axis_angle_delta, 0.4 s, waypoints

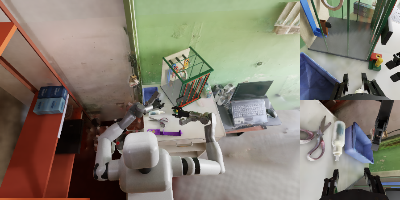R 445 -226 105, 46 80 -39, 55 9 83, 53. L 511 -136 141, 53 -68 -51, -75 -65 9, 29. Camera -133 -25 1241, 52 -1 -85, -5 -100 -1

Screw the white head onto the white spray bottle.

right position: 0.1 1.1 0.1; rotation: -0.53 -0.55 0.64 12.8; gripper: 5.4
left position: 0.6 1.0 -0.5; rotation: 0.49 0.47 0.74 4.2; gripper: 3.0
